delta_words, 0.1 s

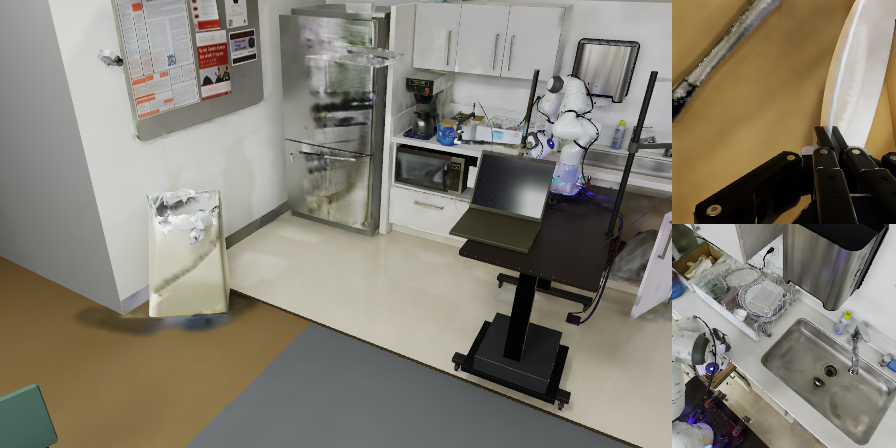R 1217 1265 3236, -39 75 53, -37 -66 65, 5. Camera 1180, 0 46 89, 100 0 0

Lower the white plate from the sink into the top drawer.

R right 8 down 13 near 20 tipnear 4 tipright 2 close 5
